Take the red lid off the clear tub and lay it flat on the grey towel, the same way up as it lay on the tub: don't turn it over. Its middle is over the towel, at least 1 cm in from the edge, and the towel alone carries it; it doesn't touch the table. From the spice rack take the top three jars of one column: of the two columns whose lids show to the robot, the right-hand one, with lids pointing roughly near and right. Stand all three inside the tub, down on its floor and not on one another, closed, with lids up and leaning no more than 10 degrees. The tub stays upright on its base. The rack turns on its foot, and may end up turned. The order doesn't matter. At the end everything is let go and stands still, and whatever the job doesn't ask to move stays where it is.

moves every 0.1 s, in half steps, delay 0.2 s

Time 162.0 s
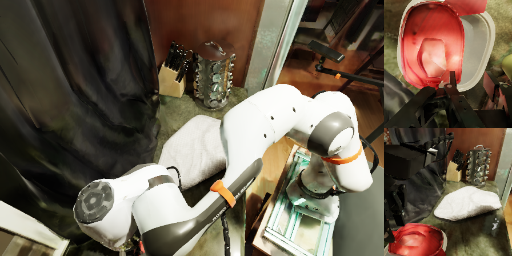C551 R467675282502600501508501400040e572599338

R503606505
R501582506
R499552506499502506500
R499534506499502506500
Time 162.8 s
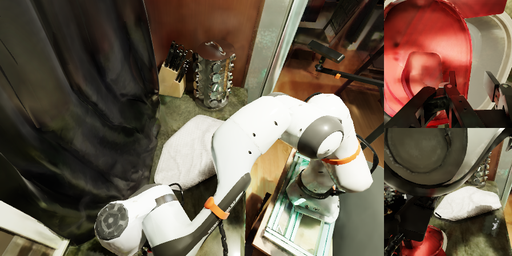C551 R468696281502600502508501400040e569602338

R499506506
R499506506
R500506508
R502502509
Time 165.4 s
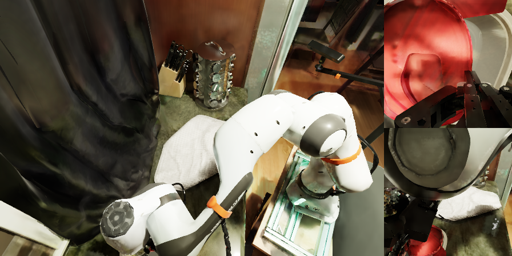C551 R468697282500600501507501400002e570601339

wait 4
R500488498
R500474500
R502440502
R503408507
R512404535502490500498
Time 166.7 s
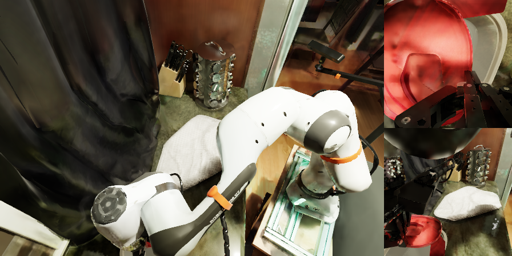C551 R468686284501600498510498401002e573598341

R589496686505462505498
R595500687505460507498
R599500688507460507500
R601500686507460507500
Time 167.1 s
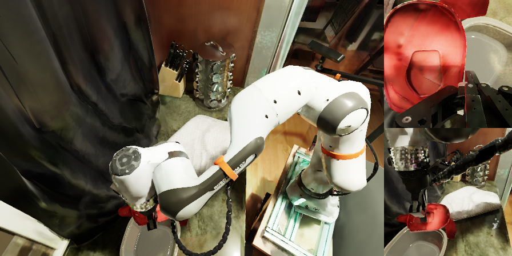C551 R475684308503600498527497404000e583590348

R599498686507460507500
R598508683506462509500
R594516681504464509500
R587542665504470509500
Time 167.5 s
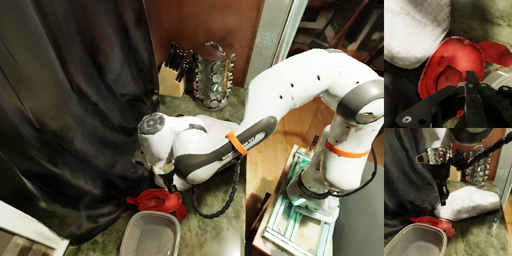C551 R486686334503600498546497412000e596582352

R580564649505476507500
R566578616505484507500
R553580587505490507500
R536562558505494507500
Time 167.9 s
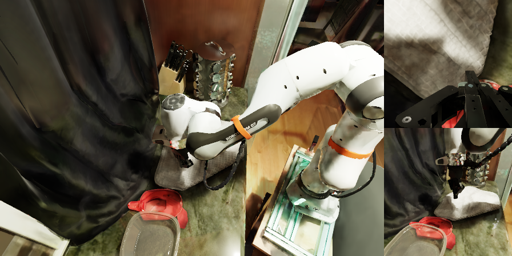C551 R496694359502600499559497419000e603579353

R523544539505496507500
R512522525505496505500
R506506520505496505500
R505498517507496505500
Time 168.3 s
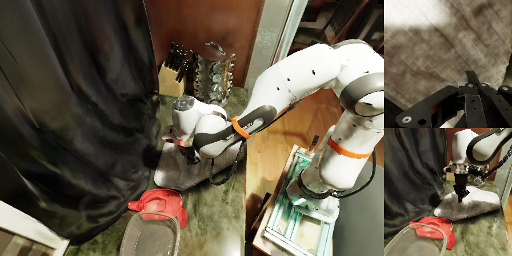C551 R502704366502600498560497420000e603579355

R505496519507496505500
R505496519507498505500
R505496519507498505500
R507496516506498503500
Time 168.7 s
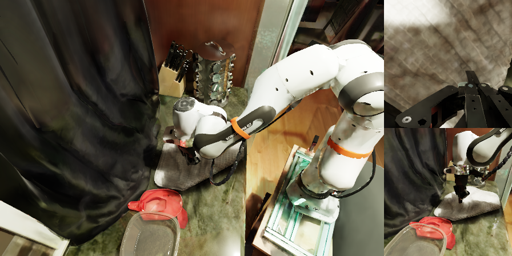C551 R502705367502600498561497421000e602580355

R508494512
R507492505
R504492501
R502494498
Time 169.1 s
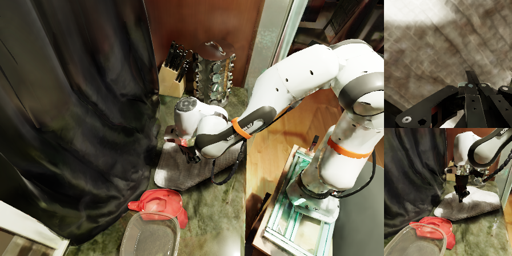C551 R502705369500600500561500421000e602579355

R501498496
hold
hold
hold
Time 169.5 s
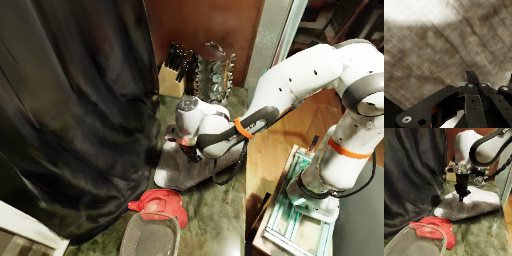C551 R502704369500600501562501421000e604579355

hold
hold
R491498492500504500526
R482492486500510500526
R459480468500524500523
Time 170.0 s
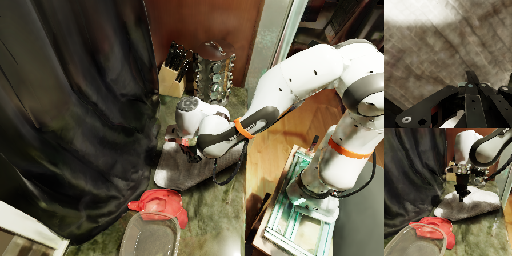C551 R503704369500600501562501421002e604579354

R436468451500536500513
R406456427500552500500
R387454409499562496500
R376458401497568495500
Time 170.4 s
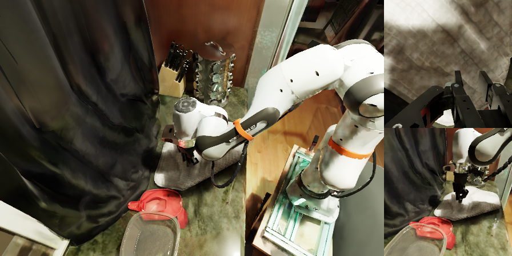C551 R498701364498600502553503415027e603579354

R372466401495570493500
R385480417495562493500
R399490432495556493500
R423498455497542493500
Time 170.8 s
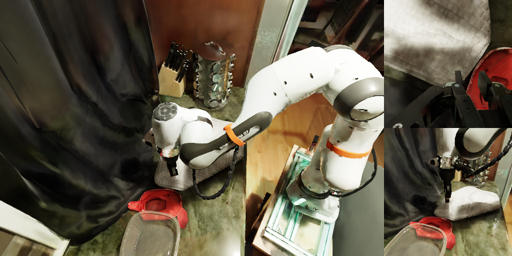C551 R482693350497600502524503403026e595582353

R442500471498532491500
R464502487500520492500
R476502496499514494500
R486502501499508494500
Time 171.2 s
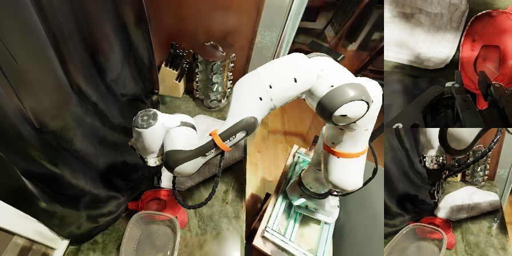C551 R472692342497600501506501400026e587587354

R491500502501506494500
R496500501501506494500
R496500501501506494500
R494502499499504496500
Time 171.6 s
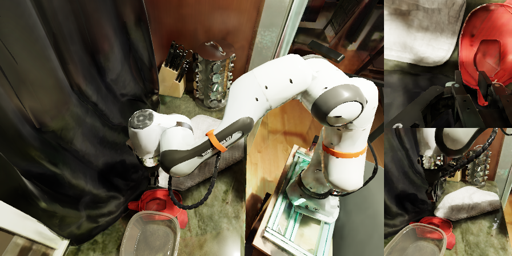C551 R470692341498600501503501400026e585588354

R494502499
R496502499
hold
hold
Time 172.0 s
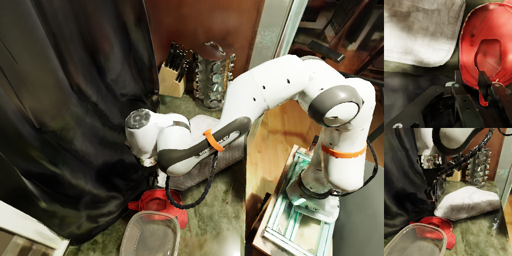C551 R470692342500600501501501400026e584589354

hold
R502498498
R502498498
R502512498500498500494
R500524498500496500494
R494564499500492500500
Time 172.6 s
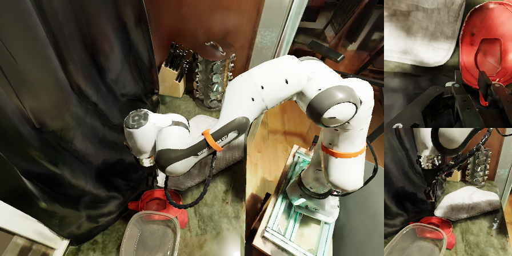C551 R469692342500600501501501400025e583590355

R489598502500488500500
R483620503500486502500
R481628503499484504500
R483606503499486504500
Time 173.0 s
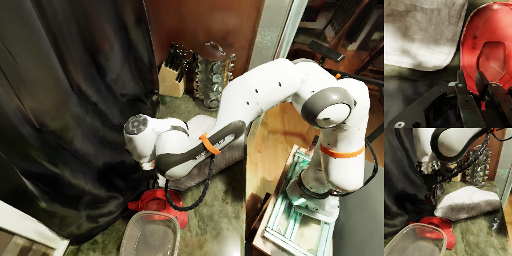C551 R469697342502600501502501400020e581591355

R489580504499488504500
R491548504499492506500
R491528504501494506500
R491512504501494506500
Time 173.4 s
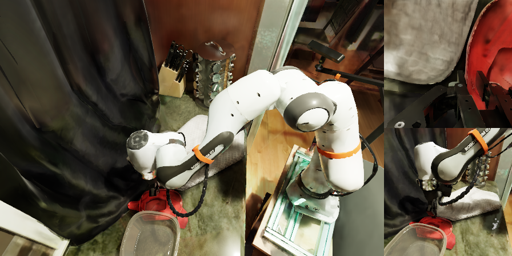C551 R468714341503600501506501400020e573598357

R493506505501494506500
R493504505501494506500
R493504505501494506500
R495504505501494506500
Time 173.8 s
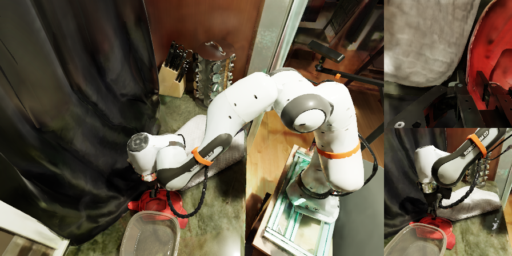C551 R468717341503600501507500400020e572599357

R495504505501494506500
R499504506499496504500
R503504505
R504502503
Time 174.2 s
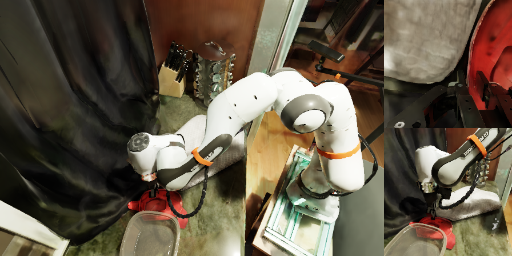C551 R467717342501600501508501400020e572599357

R504500499
R504498499
R504496499
R504496499
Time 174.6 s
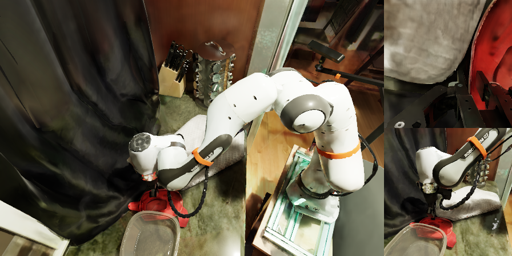C551 R467718342500600501510501400020e572599357

R504496499
R504496499
R504496499
R502498498
hold
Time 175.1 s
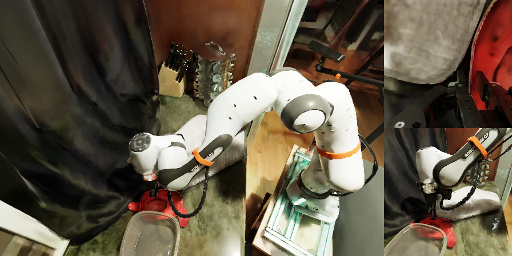C551 R467718342500600501510501400020e572599357

hold
hold
hold
hold
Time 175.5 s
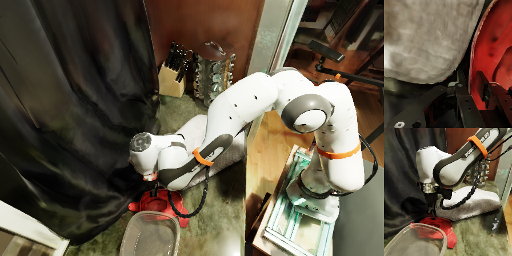C551 R467718342500600501509501400020e573598357

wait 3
R500496500500500500480
R500494500500500500480
R500496500500500500484
R500496500500500500494
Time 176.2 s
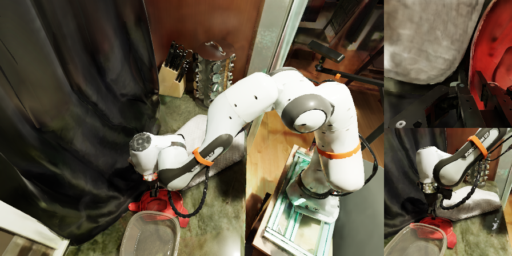C551 R467718342500600501509501400017e573598357

hold
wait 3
R502488502
R501478504
R506456513500498500497
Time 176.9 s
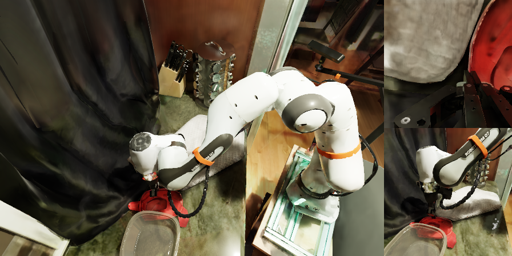C551 R467717342500600501509501400003e573598357

R512438523500496498497
R525440552500486498497
R537450574501476496497
R550468601501466496497
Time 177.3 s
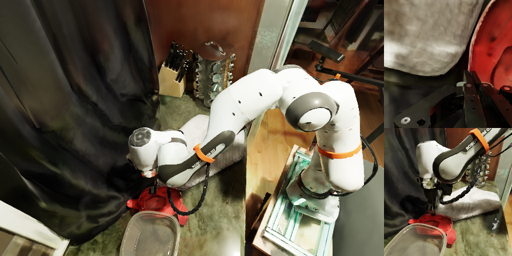C551 R466712344499600500511501401003e575596357

R559482617501460496497
R560492625500458498497
R558496625500458498497
R551500619498460500497
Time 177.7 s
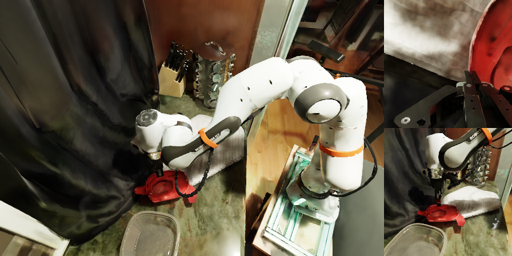C551 R472706359500600501527501404003e581592360

R544504614498462502497
R532506598500468502497
R524508586500472502497
R514506558499480504497
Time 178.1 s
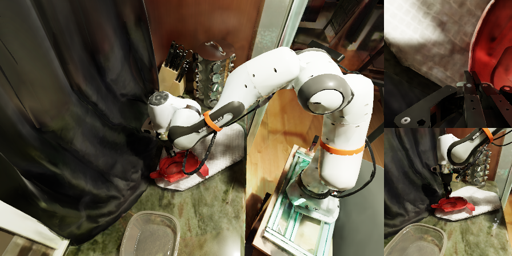C551 R481706379501600501545500411003e586589365

R507504538499484504497
R501502518499490504497
R497500506500494502497
R494500501
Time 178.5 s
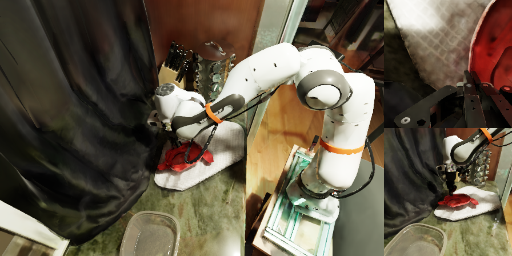C551 R484707389501600501554500416003e588589368

R494500499
R494500499
R494500499
R494500499
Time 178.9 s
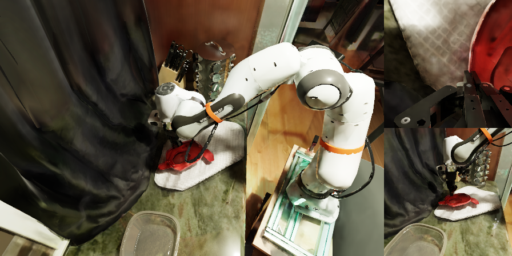C551 R484707390501600500556500417003e588589368

R494500499
R496500499
hold
hold
hold
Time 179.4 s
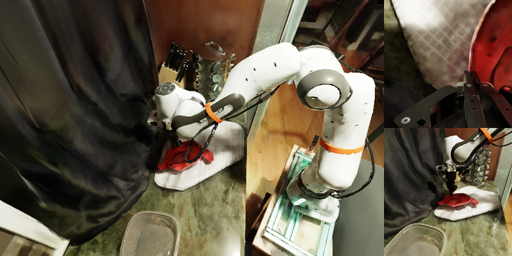C551 R484707390500600501556500417003e588589368

hold
hold
hold
hold
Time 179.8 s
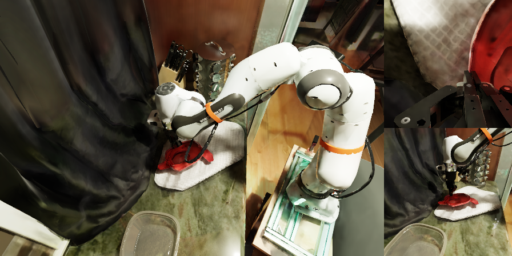C551 R484707390500600500556500417003e588589368

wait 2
R500510500
R500520500
R500534500
R498546502
R497546504
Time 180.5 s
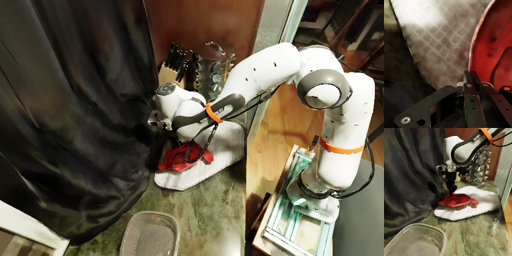C551 R484708389500600500556500417003e588589368

R497540506
R496528509
R496516509
R496508511
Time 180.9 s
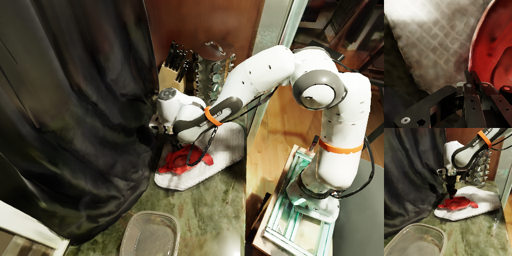C551 R484713388500600499556499417003e586590369

R496504511
R496504511
R496504509
R497504506
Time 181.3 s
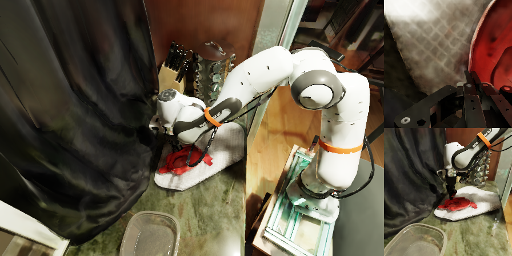C551 R484715389500600499557499418003e585591370

R496504501
R494502499
R494502499
R494500499
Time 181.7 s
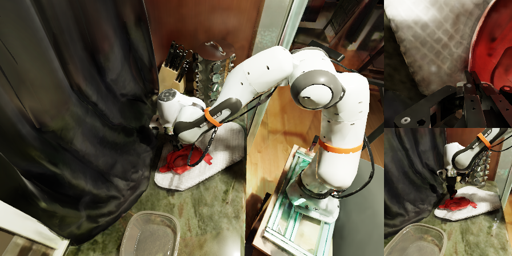C551 R484715390500600500556500417003e585591370

R496500499
hold
hold
hold
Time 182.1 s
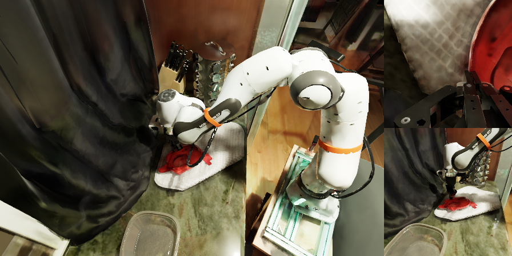C551 R484715390500600501556500417003e585591370

hold
R502500498500500500529
R502498498500500500529
R502498498500500500527
R502496500500500500517
